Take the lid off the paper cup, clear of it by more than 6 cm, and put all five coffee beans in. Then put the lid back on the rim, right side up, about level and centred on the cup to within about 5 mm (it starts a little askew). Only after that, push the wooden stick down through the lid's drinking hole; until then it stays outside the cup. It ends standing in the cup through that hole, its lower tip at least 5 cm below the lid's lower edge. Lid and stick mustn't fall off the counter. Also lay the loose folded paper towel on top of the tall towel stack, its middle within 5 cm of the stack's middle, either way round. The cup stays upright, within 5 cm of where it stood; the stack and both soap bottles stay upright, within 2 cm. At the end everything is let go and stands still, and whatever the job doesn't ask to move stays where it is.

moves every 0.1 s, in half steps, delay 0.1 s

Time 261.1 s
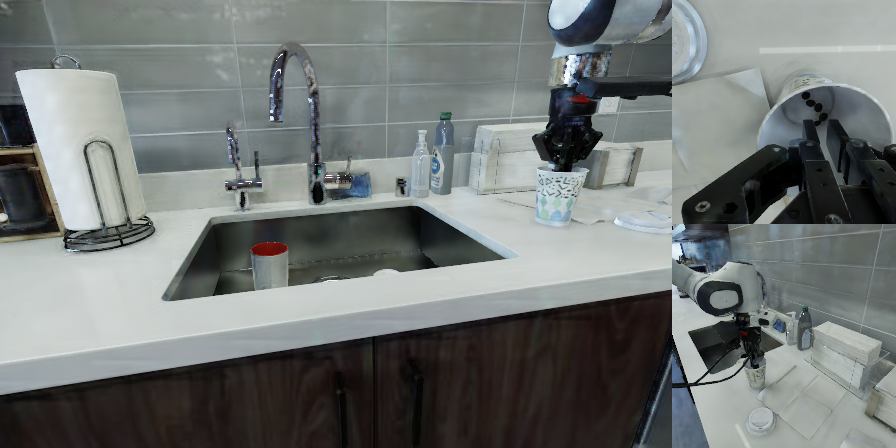C518 R616534409501600500401501485014e634420301

R512426496503500501540
R521430492502498504540
R554460482501496506540
R584486476501492511540
R618520468500488513540
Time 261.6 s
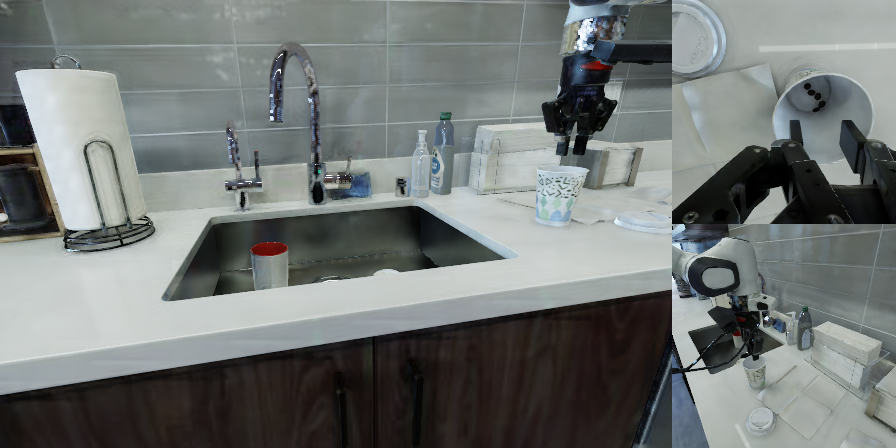C518 R622524408500600501401500485043e638419296

R640546458499486516540
R633572457500488513537
R618590464504492507528
R591602477506494499520
R573612486507496492511
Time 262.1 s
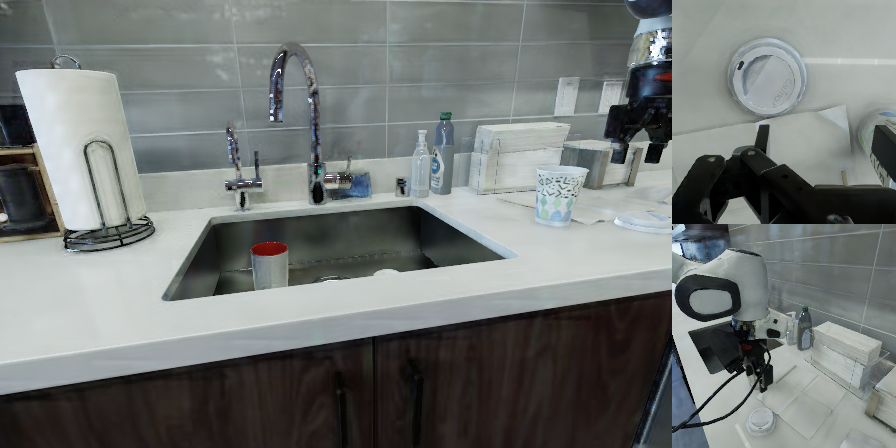C518 R648534401497600498402496481085e642419295

R547606497507496492500
R534596501507496492500
R521566505506494495500
R515540508505494497500
R512520510505496497500
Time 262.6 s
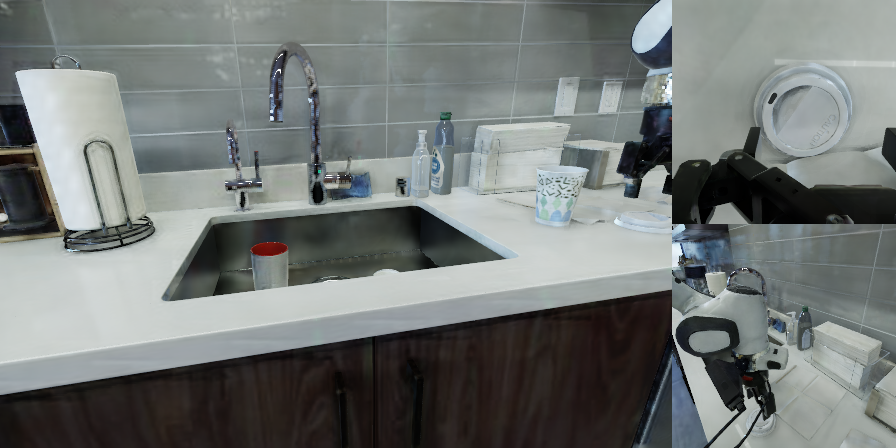C518 R654548399501600498402501481088e641420299

R509510509506496499500
R509508509504496500500
R509508509504496500500
R507510505
R504510503
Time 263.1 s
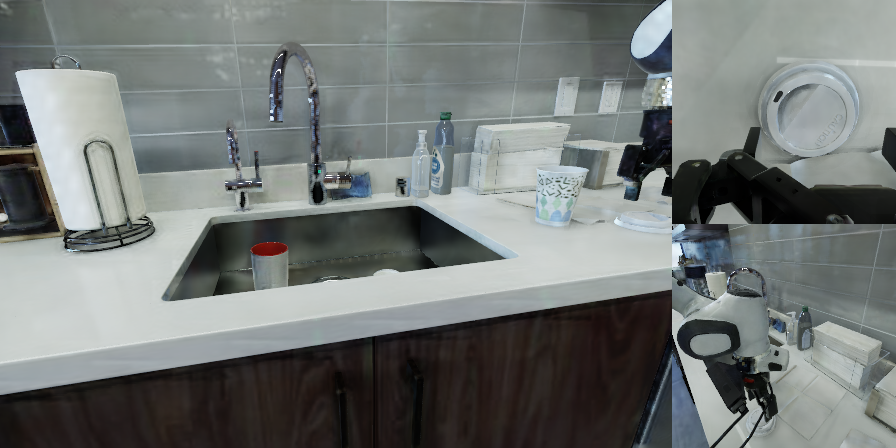C518 R655549400501600500402501479088e641420300

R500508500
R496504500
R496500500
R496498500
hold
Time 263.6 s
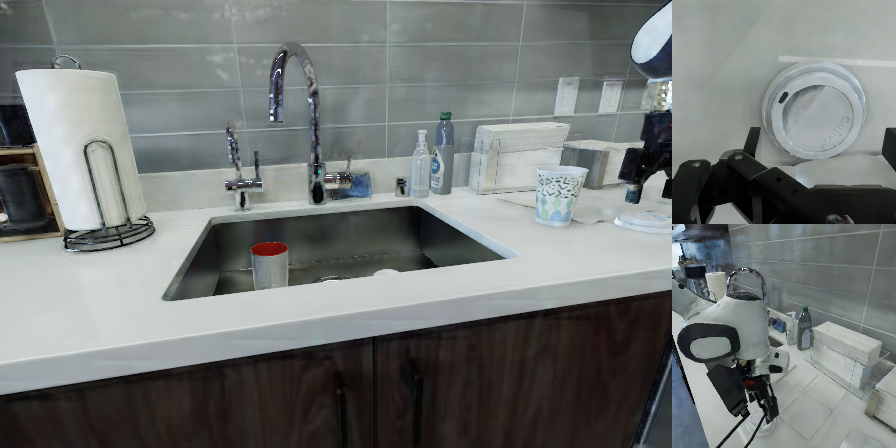C518 R655550400502600500402502478088e640420301

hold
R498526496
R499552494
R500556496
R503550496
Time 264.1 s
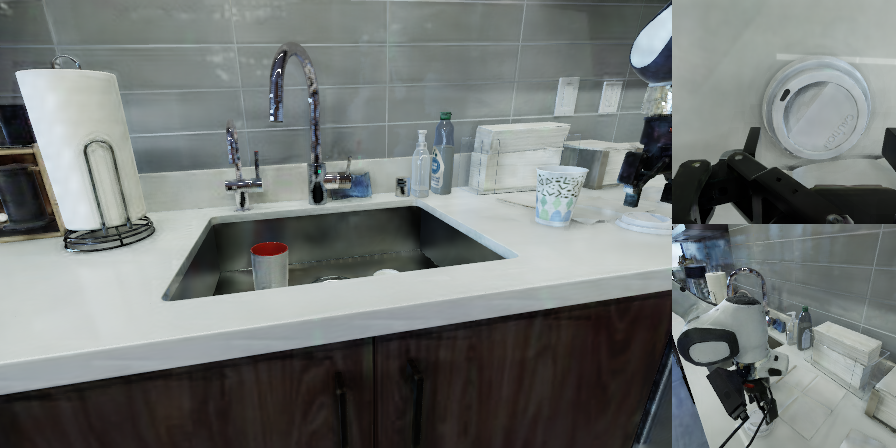C518 R655554399501600501402501479088e640420303

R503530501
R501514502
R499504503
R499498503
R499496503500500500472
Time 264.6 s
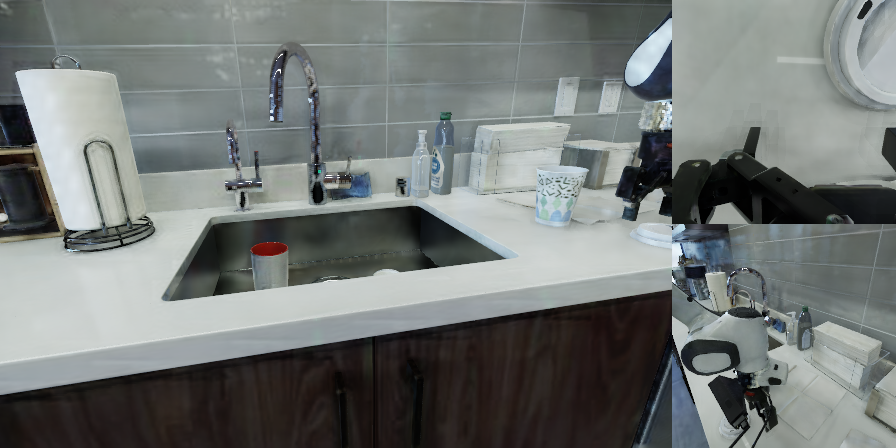C518 R655558399501600500402501479088e639421306

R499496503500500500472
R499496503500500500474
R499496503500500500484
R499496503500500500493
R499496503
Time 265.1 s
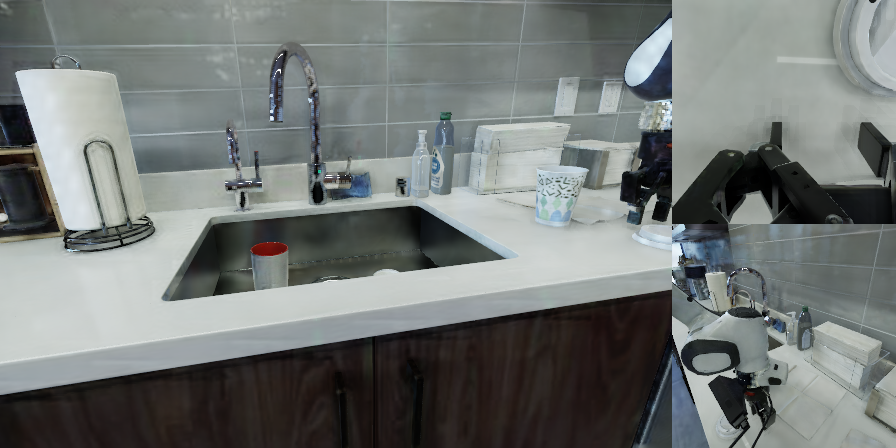C518 R655558399501600500402501479060e639421306

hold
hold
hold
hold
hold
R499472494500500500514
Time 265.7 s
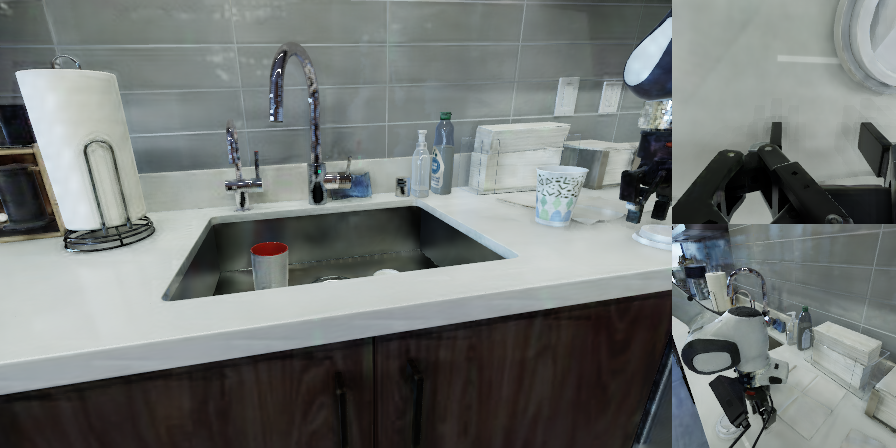C518 R655558400501600501402501479060e639421305

R498446492500500500514
R489438463500500500526
R480438436499500498517
R467456398499502498514
R457476367499502498508
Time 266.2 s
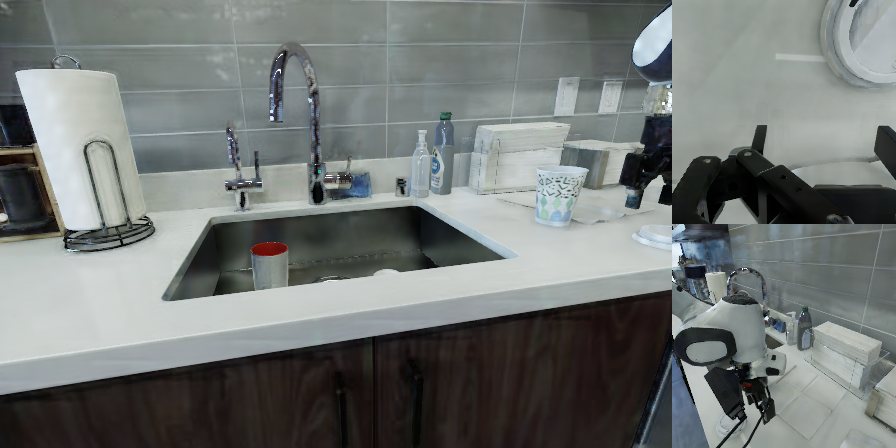C518 R653550396501600501403501478088e641419297

R460494368
R467504383
R480502418
R491502451
R499500476
